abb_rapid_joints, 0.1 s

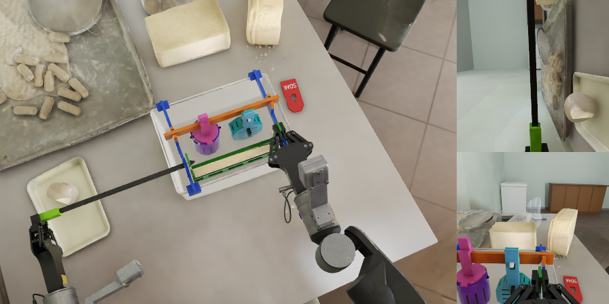R joints -25 13 -13 -116 5 2 -20, 452 -189 147, 100 -3 -6, -3 -100 1, 4. L joints 25 15 -5 -103 74 -2 9, 460 299 114, 100 1 -1, -1 -1 -100, 15. Camera 181 27 968, 30 -12 -94, -38 -93 0
T_ROB_R: MoveAbsJ [-25.0,12.7,-13.3,-116.2,4.6,2.3,-20.1], vmax, fine, tool0;
T_ROB_R: g_MoveTo 3.9;
T_ROB_L: MoveAbsJ [24.5,14.7,-4.8,-102.9,74.1,-1.7,9.3], vmax, fine, tool0;
T_ROB_L: g_MoveTo 14.9;

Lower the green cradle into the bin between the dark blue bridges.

T_ROB_R: g_MoveTo 0.0;
T_ROB_L: MoveAbsJ [23.6,14.4,-3.5,-102.6,74.8,-1.6,9.0], vmax, fine, tool0;
T_ROB_L: g_MoveTo 0.0;
